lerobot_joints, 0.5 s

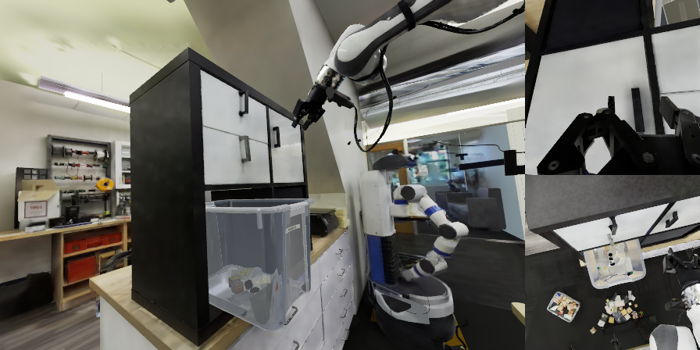R joints -8 -9 -7 -110 -4 151 4, 662 -180 615, 73 -21 -65, 29 96 1, 59. Camera 382 513 379, 56 -82 7, -82 -57 -6
{"j1.pos": -7.6, "j2.pos": -9.1, "j3.pos": -7.1, "j4.pos": -110.2, "j5.pos": -3.7, "j6.pos": 151.1, "j7.pos": 4.2, "grip.pos": 67}

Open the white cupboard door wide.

{"j1.pos": -7.5, "j2.pos": 6.8, "j3.pos": -6.1, "j4.pos": -92.2, "j5.pos": -9.6, "j6.pos": 145.5, "j7.pos": 14.8, "grip.pos": 55}
